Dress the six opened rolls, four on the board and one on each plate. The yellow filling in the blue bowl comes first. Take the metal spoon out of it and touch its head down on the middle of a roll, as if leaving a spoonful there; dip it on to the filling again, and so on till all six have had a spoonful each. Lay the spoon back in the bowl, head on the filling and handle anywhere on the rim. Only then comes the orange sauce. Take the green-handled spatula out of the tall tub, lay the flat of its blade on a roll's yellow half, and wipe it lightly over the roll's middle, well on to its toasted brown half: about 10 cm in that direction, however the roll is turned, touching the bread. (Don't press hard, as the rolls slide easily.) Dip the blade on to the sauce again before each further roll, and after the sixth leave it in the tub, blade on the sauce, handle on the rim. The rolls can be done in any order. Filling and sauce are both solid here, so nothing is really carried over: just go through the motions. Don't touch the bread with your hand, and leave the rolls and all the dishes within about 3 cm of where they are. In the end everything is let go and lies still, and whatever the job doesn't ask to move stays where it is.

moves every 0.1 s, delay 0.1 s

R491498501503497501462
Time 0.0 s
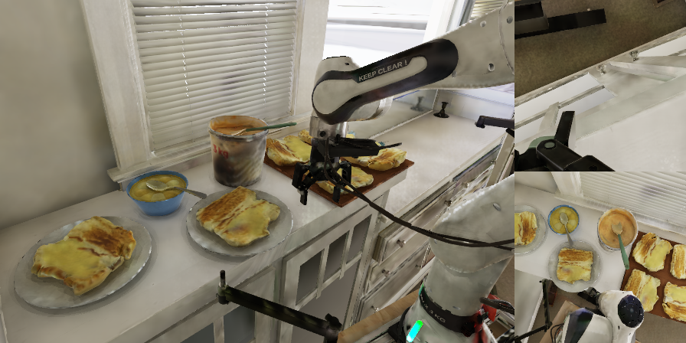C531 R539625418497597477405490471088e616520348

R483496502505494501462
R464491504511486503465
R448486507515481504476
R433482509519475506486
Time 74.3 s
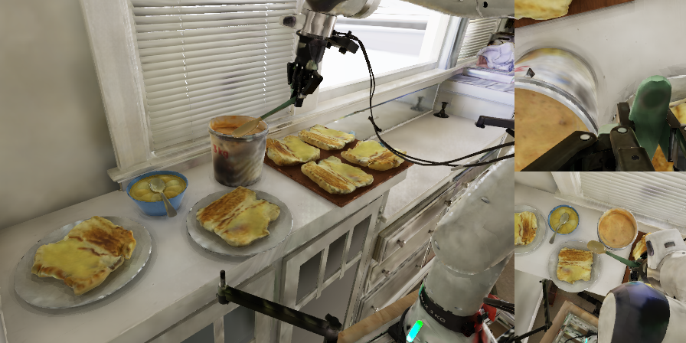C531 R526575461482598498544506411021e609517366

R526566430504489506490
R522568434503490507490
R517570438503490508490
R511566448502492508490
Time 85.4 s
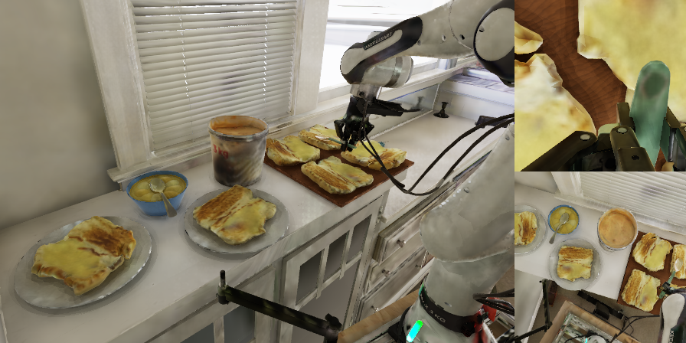C531 R572619488486599497404486474021e605517377

R494509497
R494507497
R494506497
R492497496
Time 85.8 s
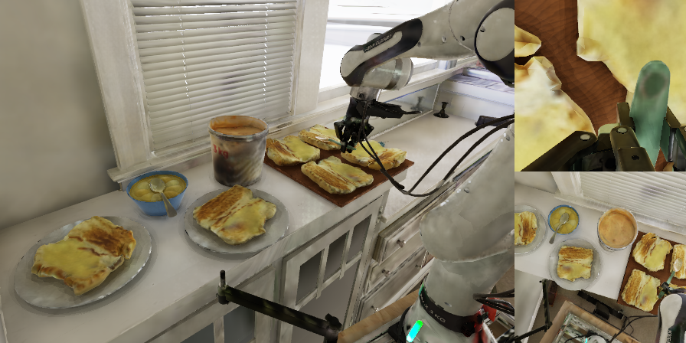C531 R572620487486599498404486474021e605517377

R490489495
R479473488
R470460482
R458444475500500500490
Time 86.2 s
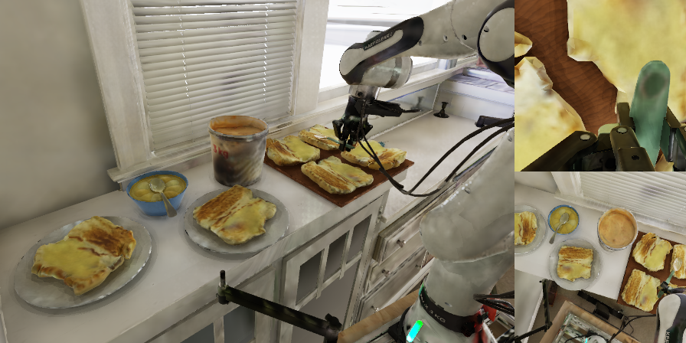C531 R570617486486599498404486474021e606517375

R450434471499500499490
R444430469
R442430469499500498490
R441433469498500497490
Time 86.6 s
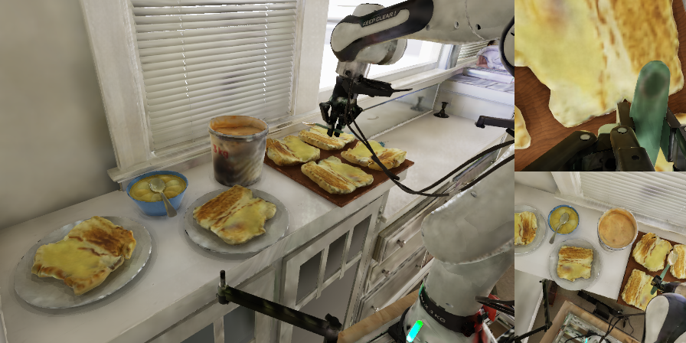C531 R555599477486599497405486474021e607517367

R440436470497500497490
R438439470496500496490
R436442471495500496490
R431447471494500495490
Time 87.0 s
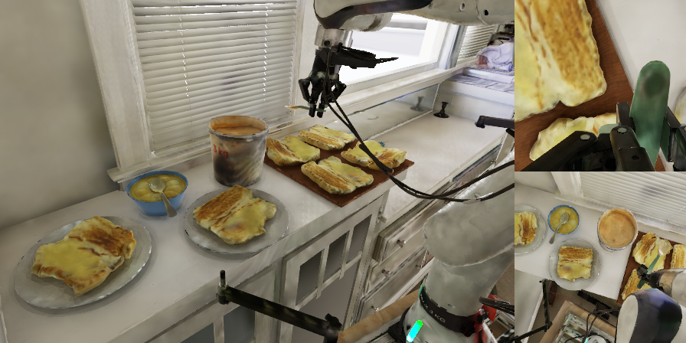C531 R538580465489599496404488473021e606517364

R427452473493500494490
R420466473491499492490
R415479474490498490490
R422511480489497490490
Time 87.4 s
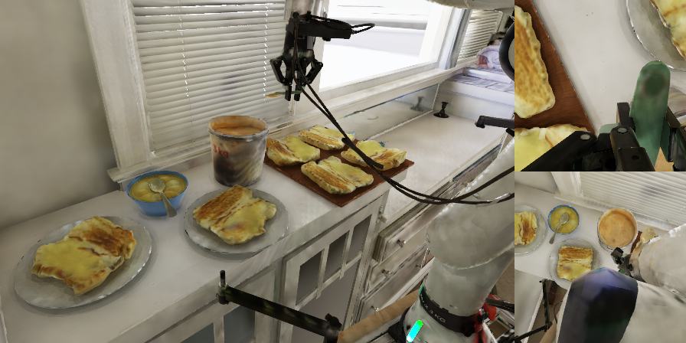C531 R519566452495599491404493473021e600517370

R430538487488497489490
R449556497489498491490
R465561502491499493490
R478551506494500496490
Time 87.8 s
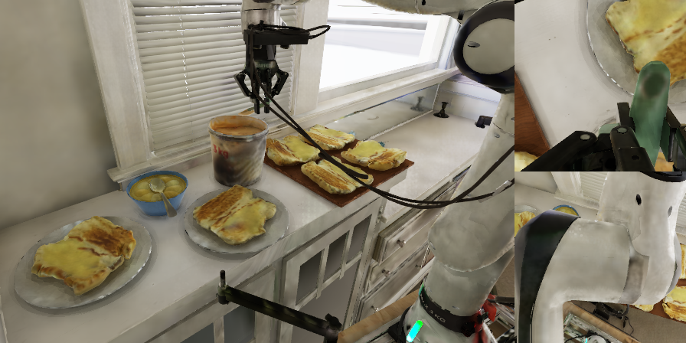C531 R501576445505598481405500470021e590519382

R484540506
R488527504
R491520502
R492513501
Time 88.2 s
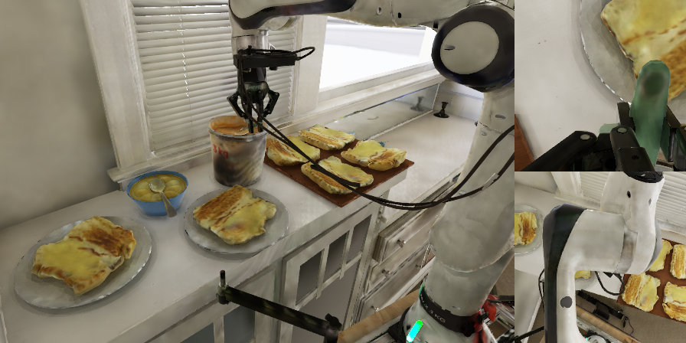C531 R499587446509597476405501470021e586521388

R492512502
R493511502
R493510502
R493510502
R493510502
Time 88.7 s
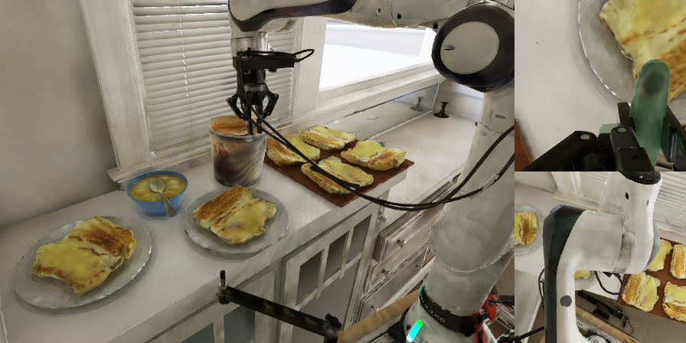C531 R498588446508597477405501470021e586521388

R495508502
R497505502
R498503502
R499501502
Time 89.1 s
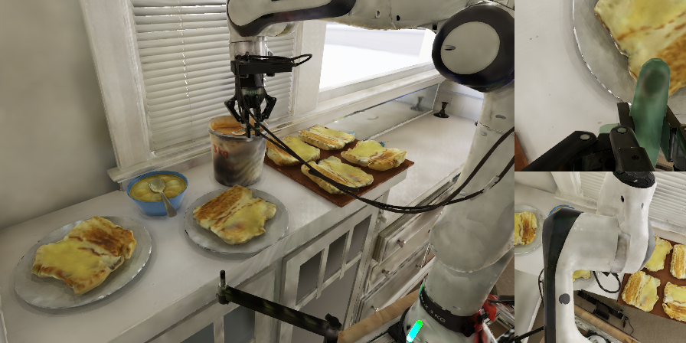C531 R497590446508597478405501470021e585521388

hold
hold
hold
hold
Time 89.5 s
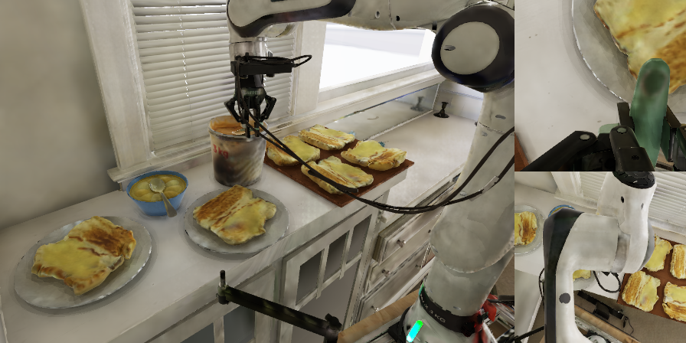C531 R497590447507597478405501470021e585521388

R500491501
R500482501
R503462505
R505444508
R517435519500501501490
R528435531500502502490
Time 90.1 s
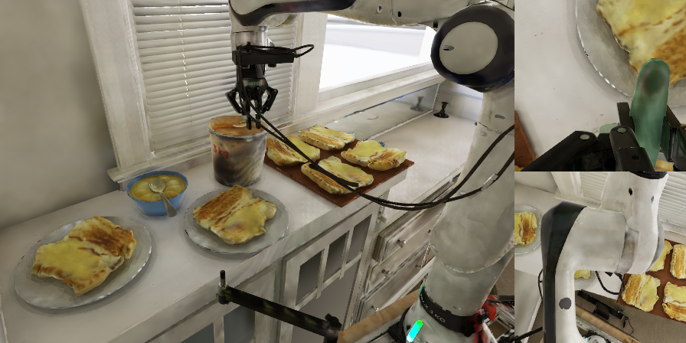C531 R498582449507597479404500471021e586521388

R544458540501503504490
R556481544500503505490
R563507538500503506490
R565524529500503506490
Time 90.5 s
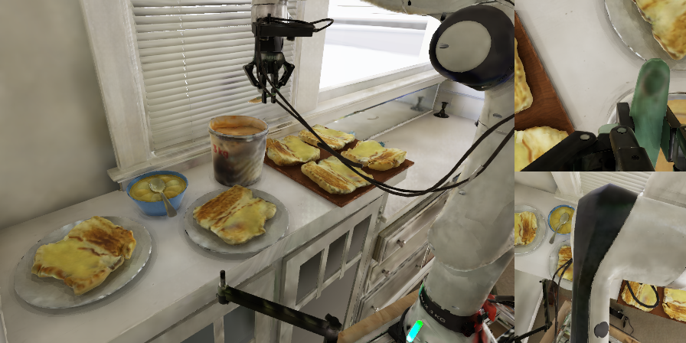C531 R509572462502598481403498476021e588521389

R562538518501503507490
R560545509501502508490
R558550501502502509490
R557553496502502509490
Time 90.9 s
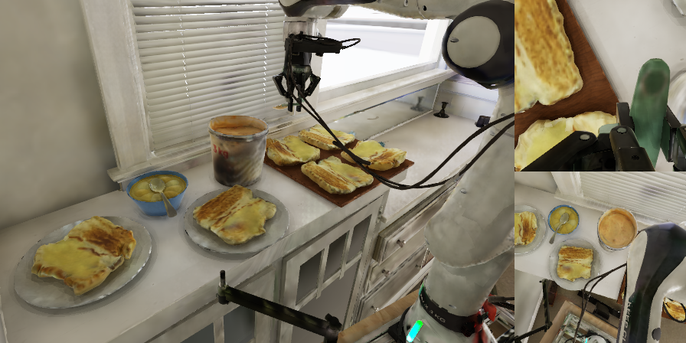C531 R528583473498598482402495480021e595519385

R553557491502503509490
R550559487503503508490
R539555483503502508490
R529551481502501507490
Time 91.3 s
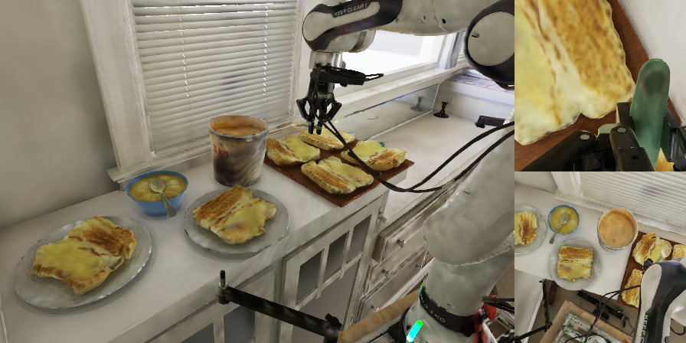C531 R544602475493598484402490484021e600517379

R515539481502501506490
R505529483502500505490
R498519485502500504490
R494513486501499504490
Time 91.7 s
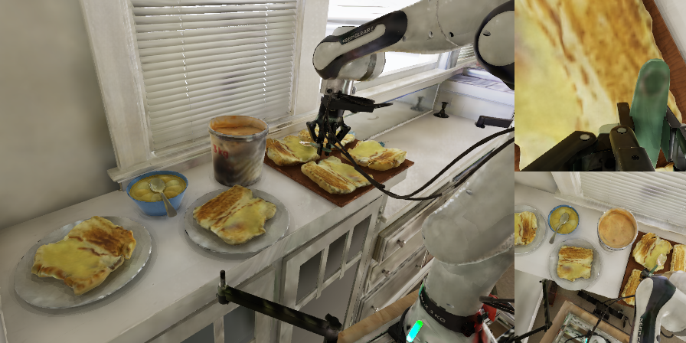C531 R550616472490598485402488485021e602517376

R489509485500499503490
R485507484500499503490
R478506481500499503490
R472505479499500503490
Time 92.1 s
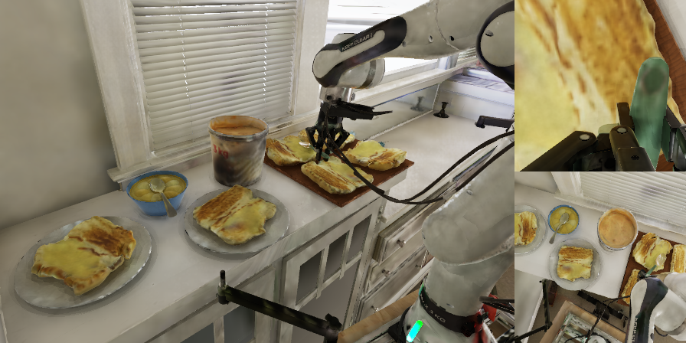C531 R549620471489598486402487484021e602517375

R466503477
R464502477
R462499478
R461497479
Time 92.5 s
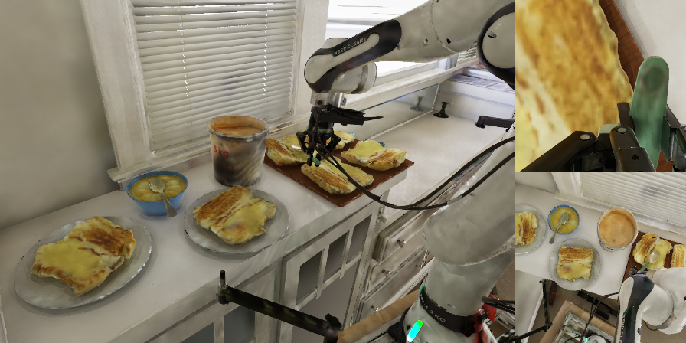C531 R541622466489598486402487483021e601517375

R461494480
R461493482
R465493485
R467492486
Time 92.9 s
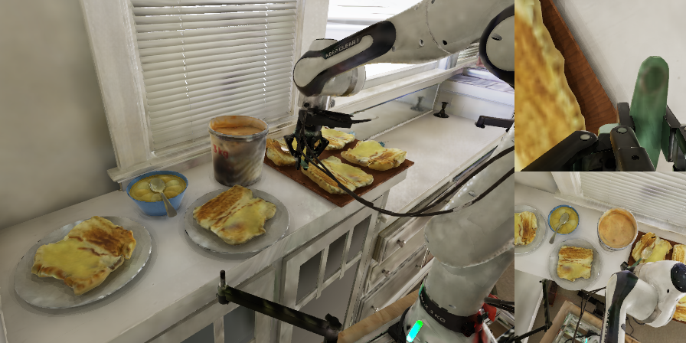C531 R532622461489598486402487483021e600517374

R473493489
R477495491
R482497494
R485499495
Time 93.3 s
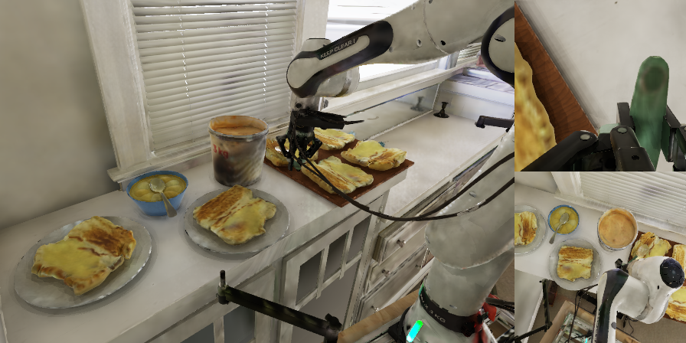C531 R527621458489599487402487484021e600517374

R487499496
R487499496
R488499496
R488498496
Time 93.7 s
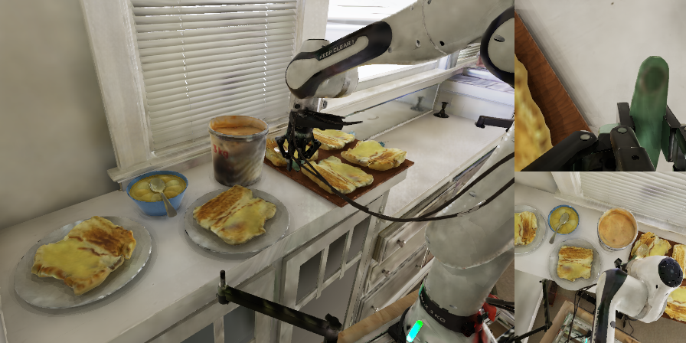C531 R526621458489598487402487484021e600517374

R488489496
R488480495
R492461492
R497445487
R502425475
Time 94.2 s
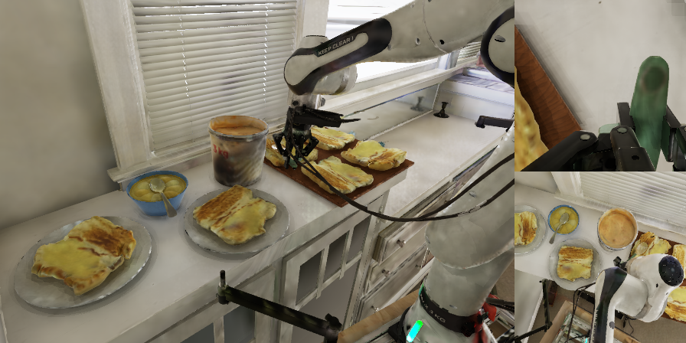C531 R524618458488598487402486484021e600517373

R507412464
R509406450
R510406440
R504412430498502499490
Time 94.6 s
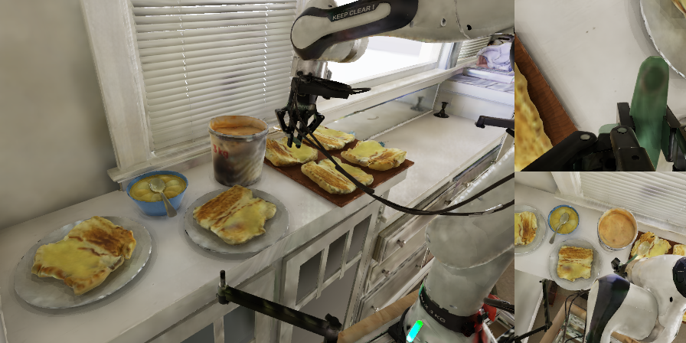C531 R525596450487598486402485484021e605517364

R498419424497503498490
R472440433493505495490
R449458445490508493490
R429485479486509491490
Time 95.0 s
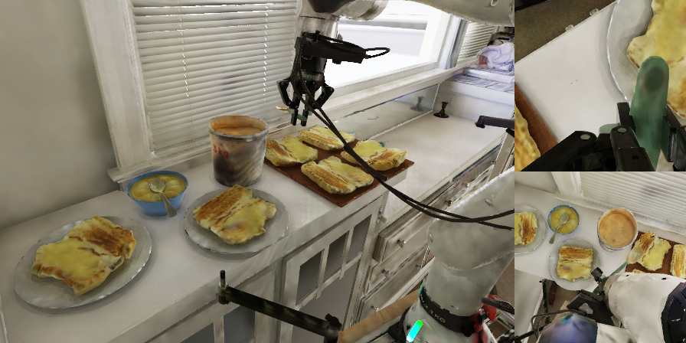C531 R522574430488598485402486487021e609518355

R417506509483509490490
R418522534482509491490
R423530548481508491490
R437531549483507492490
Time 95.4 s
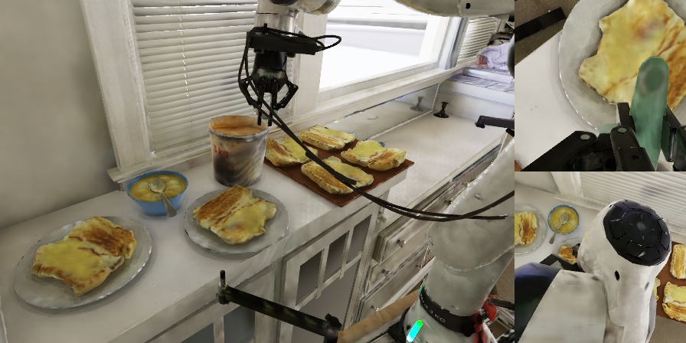C531 R500575429492596475400492498021e598517370

R449528545486505493490
R465521533490503494490
R476515522494502495490
R487506512497501496490
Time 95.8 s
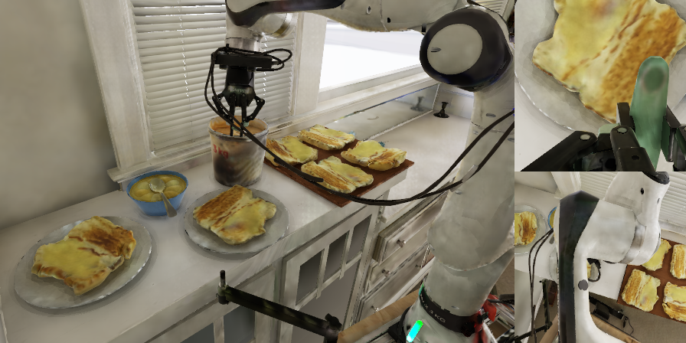C531 R485588442494592462400496505021e583523393

R495502506499500496490
R500498503499500497490
R503496502
R504495501
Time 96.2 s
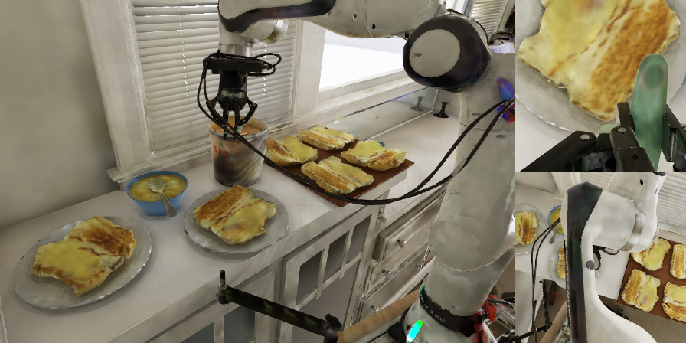C531 R482591444495591460400498507021e579526397

R504495501
R504495501
R504495501
R504495501
R503495501
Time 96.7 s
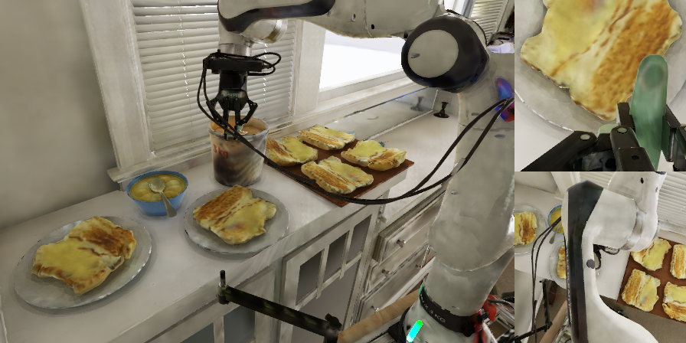C531 R483591444496591460400499506021e579526398

R502496500
R501497500
hold
hold
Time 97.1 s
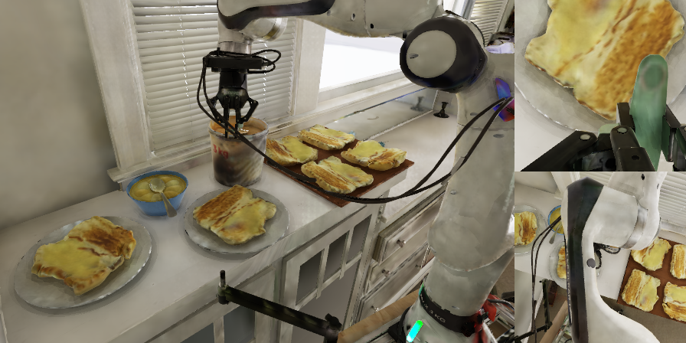C531 R483590444497591459400500506021e579527398

hold
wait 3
R501492499
R502483499
R508464498
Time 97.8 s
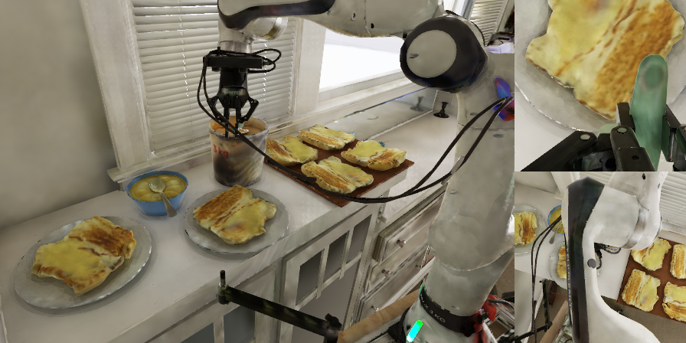C531 R483589444497591459400500506021e579527398

R513449498
R534442498501501499490
R553441498502501499490
R578458502503501498490
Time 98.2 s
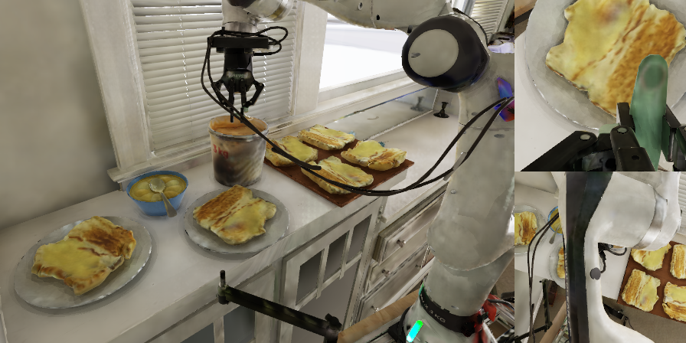C531 R489577444499591459400501506021e581526397

R595476505503501498490
R605501509503501497490
R610521510502501497490
R609537511502500497490
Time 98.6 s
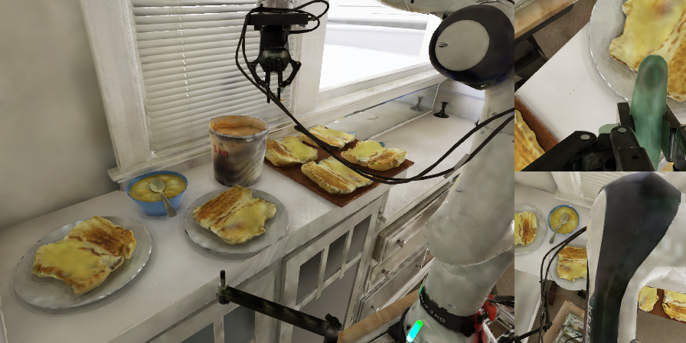C531 R513568448502592461401505509021e590521389

R606546511502500498490
R601553514503500499490
R596558517504500500490
R592562519504499500490
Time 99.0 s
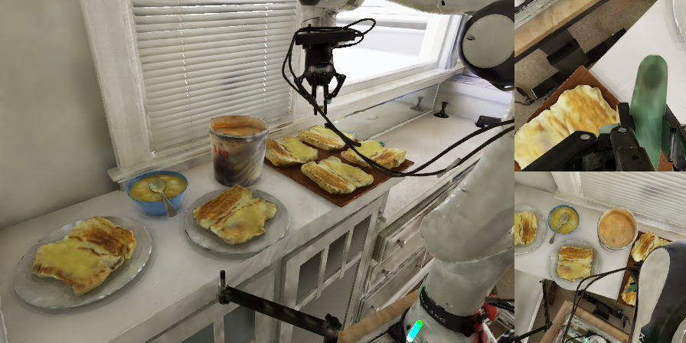C531 R544579455507592461401511510021e598518380

R589564521504499500490
R579563520504499500490
R570561518503499501490
R555555514503498501490
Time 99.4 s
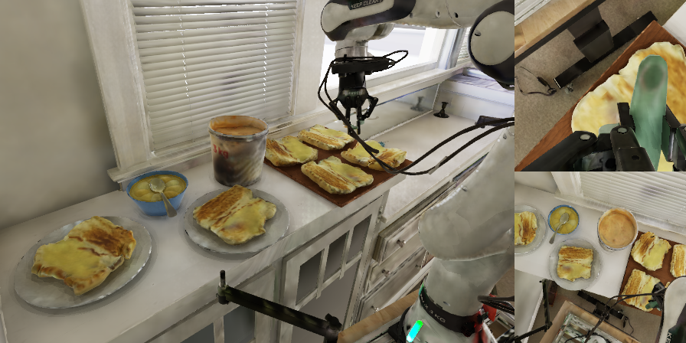C531 R571596463509592462402515512021e602517377

R544550511503498501490
R530543507503498502490
R520537503503498502490
R513530498503498502490
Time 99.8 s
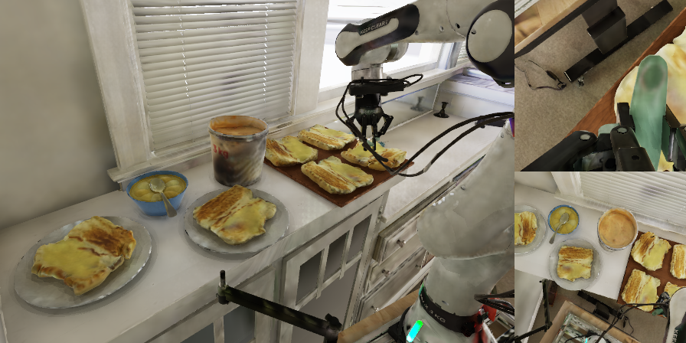C531 R584609466510592462402516513021e603517379

R510525495503497502490
R510520491503497502490
R512516489503498503490
R517513484503498503490
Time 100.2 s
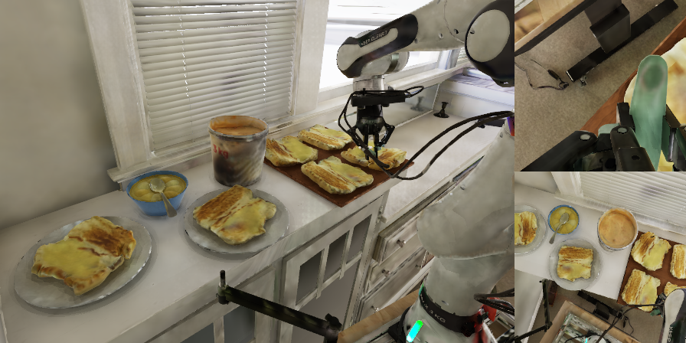C531 R586616465511592462402517512021e603517379

R522511479503498503490
R527510473503498503490
R529510468503499503490
R530508465502499503490
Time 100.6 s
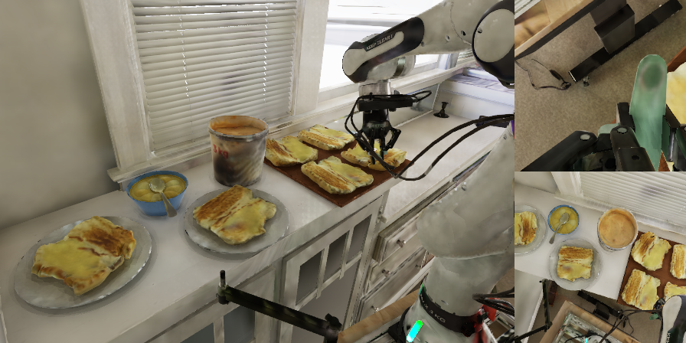C531 R591617462511592463402516512021e604517375

R530507464502499503490
R530505464503498503490
R529503465503498503490
R526502467503498503490
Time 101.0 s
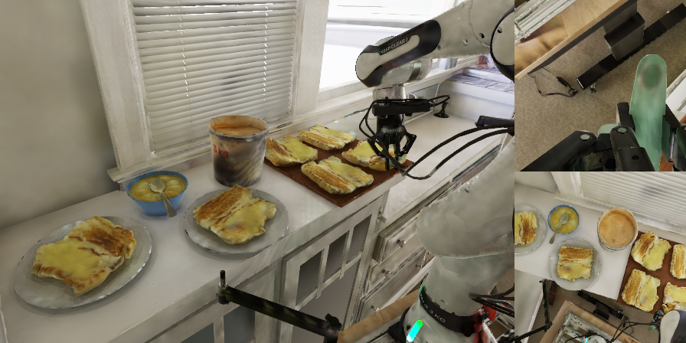C531 R599618454511592462402517512021e607517367

R523502469503498503490
R517504474502498503490
R512505479502498503490
R508507484502498503490
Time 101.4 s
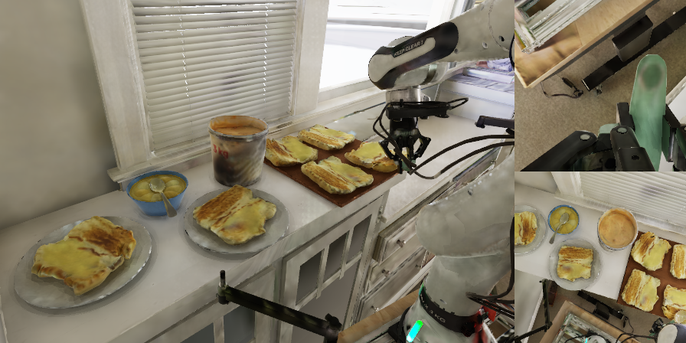C531 R605617448511592463402516513021e608517359

R505508487501498503490
R504509489501498503490
R504509490501498503490
R504509492501498503490
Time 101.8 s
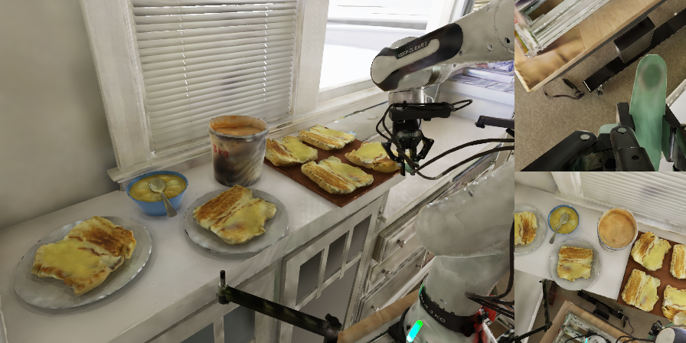C531 R605617446511592464402517513021e609518357

R503508492501498503490
R500500492501498503490
R497491492501498503490
R484477492501498503490
R470464492501499503490
R448451493501499504490
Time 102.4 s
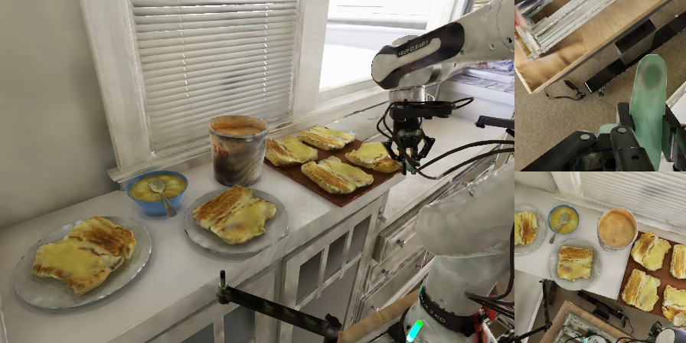C531 R605614445512592463402517512021e609518356

R431445494501500504490
R417442494500501505490
R410441494499502505490
R405443495498503505490
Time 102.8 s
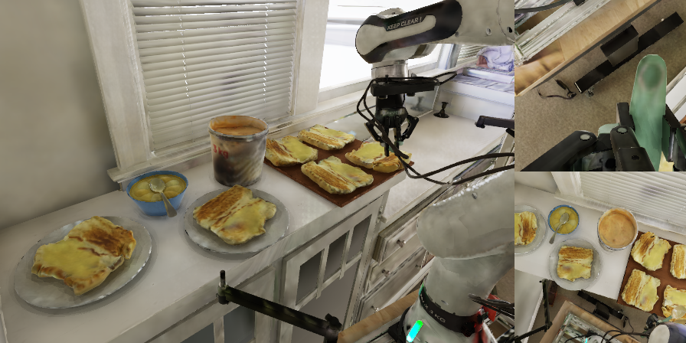C531 R587599444511593465402516512021e608518354

R403445498497503505490
R401448501495504505490
R400451503494504505490
R398454504493505506490
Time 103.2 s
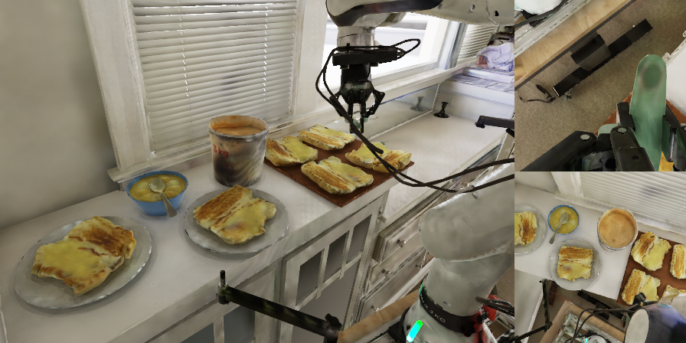C531 R559582442508593465402514515021e605517359

R396456505493505506490
R394459506492506506490
R392462506492506506490
R389469507491507507490
